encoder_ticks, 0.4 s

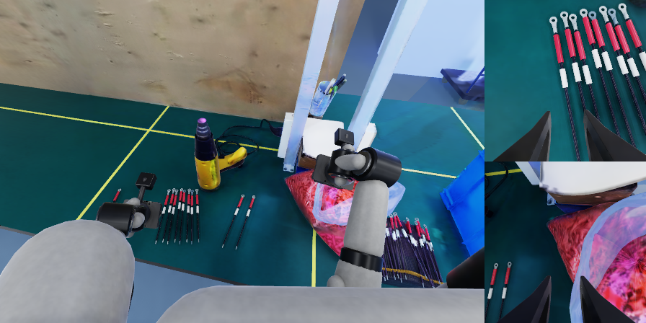R joints 17 -12 1 -137 4 85 8, 516 -165 193, 63 6 -78, -17 -96 -22, 25. L joints 24 25 15 -124 2 60 -25, 463 317 66, 57 -7 -82, -13 -99 -1, 29. Torso joints 720. Base. Camera 66 60 690, 70 -1 -71, 1 -100 2
2244,1911,2061,494,2094,3014,2139,25,2320,2329,2219,633,2069,2726,1764,29,720,0,0,2048

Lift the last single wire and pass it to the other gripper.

2238,1861,2061,545,2128,3012,2186,26,2320,2349,2262,661,2083,2708,1741,30,720,0,0,2048
